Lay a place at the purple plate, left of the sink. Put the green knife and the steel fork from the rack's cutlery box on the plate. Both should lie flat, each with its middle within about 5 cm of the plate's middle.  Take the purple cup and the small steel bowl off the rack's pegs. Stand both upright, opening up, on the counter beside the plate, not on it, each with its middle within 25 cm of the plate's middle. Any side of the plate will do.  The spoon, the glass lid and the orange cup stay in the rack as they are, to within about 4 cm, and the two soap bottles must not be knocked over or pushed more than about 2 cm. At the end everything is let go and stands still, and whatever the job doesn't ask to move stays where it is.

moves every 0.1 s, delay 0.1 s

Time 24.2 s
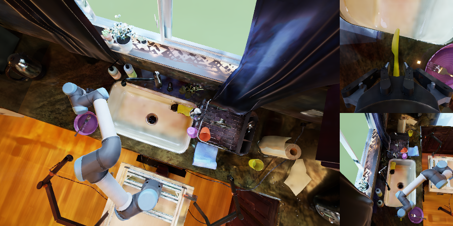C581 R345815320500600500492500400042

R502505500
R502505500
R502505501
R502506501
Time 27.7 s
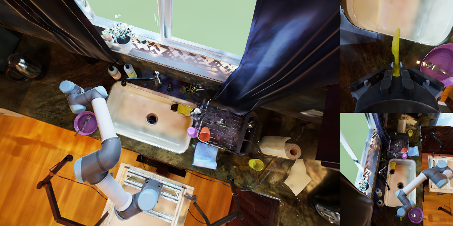C581 R346807320501600500493500400016

hold
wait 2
R499500498500499500490
R497500492499495501490
R495499485499489501490
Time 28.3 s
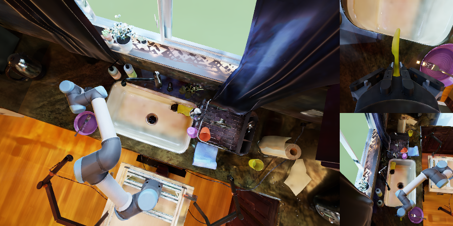C581 R346807320501600500494500400016

R493498476499483501490
R491498469499478501490
R490498462498474501490
R490498457498471502490
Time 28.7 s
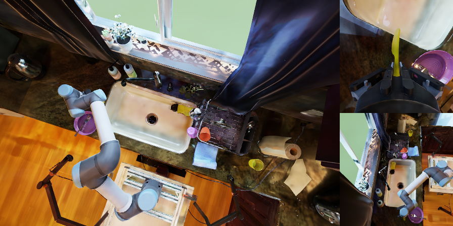C581 R344806313500600499511499401016

R490498453498469502490
R491499450498467503490
R492499448497466503490
R494500447498466503490
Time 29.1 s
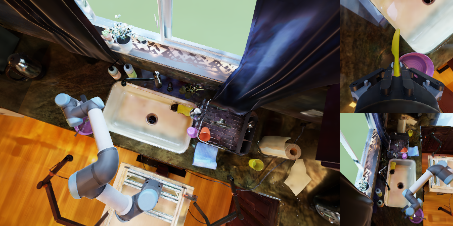C581 R341805297498600495547497412016

R496500448498467503490
R497501450499469503490
R499501454498472503490
R499502459499475503490
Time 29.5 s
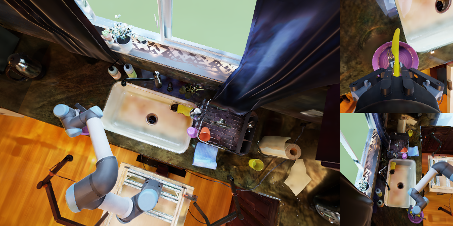C581 R340805276497600491582498443016

R500501466499479503490
R500501474499484502490
R500501483499491501490
R500501492499496500490
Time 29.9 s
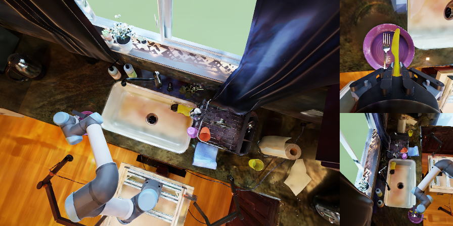C581 R340805265496599489593500464016

R499501497
R499501499
R499502499
R500502499
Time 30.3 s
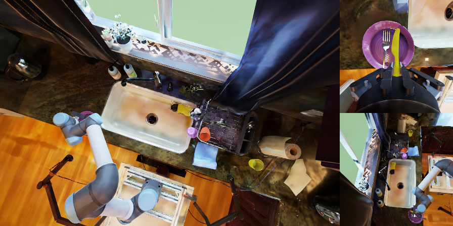C581 R340805264496599488594500466016

R500502499
R500502499
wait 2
R500504499
R500507500
R500508500
R500508500
R500507500
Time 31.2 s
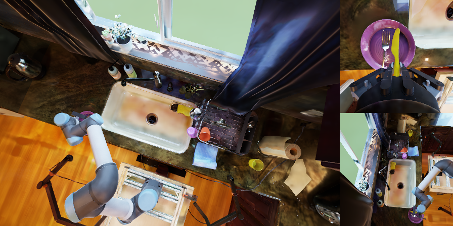C581 R340807264496599488594500466016

R500507500
R500506500
R500505500
R500505500
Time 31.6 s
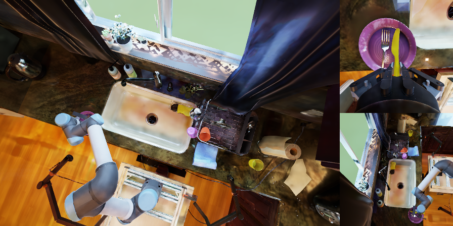C581 R340809264496599488594500466016

R500504500
R500504500
R500504500
R500504500
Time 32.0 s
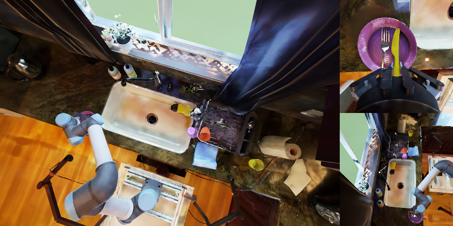C581 R340810264496599488594500466016

R501504500
R501504500
R500504500
R500504500
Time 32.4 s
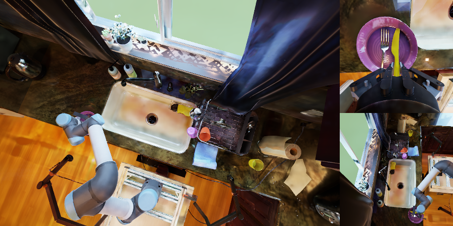C581 R340811264496599488594500466016

R500503500
R501503500
R500503500
R500503500
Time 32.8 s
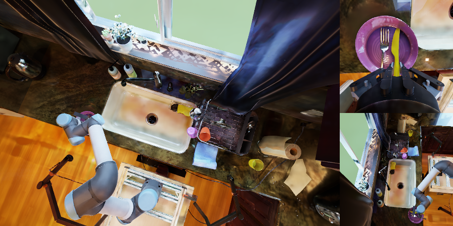C581 R340812264496599488594500466016

R500502501
hold
hold
hold
R501500501500500500514
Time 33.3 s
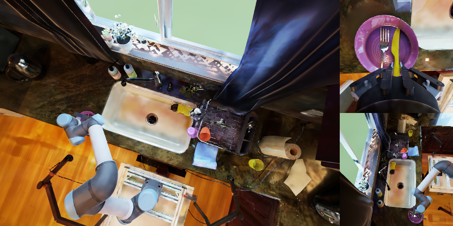C581 R340813264496599488594500466016

R501500501500500500514
R500499500501500500514
R500498500501500500506
R500492500
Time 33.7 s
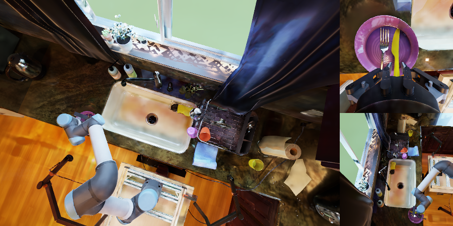C581 R340813264496599488594500466030

R501486500
R500481501
R500483501
R503483502502500493500
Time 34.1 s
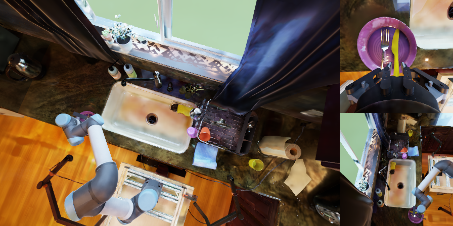C581 R340810264496599489594499467030

R507483502505500486500
R506486502505500487500
R506487501505500487500
R507486501504500485500
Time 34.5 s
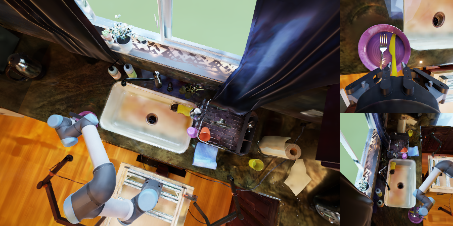C581 R342805264510599493593488466030

R505487501504500487500
R505488501504500487500
R506488501505500485500
R505489501505500486500
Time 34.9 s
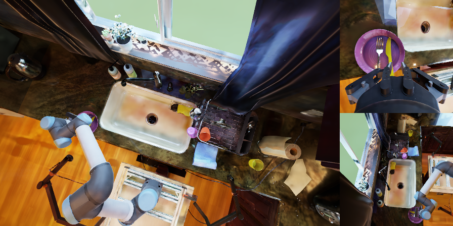C581 R344801265527596498590474465030

R502494500503500494500
R500498499
hold
hold
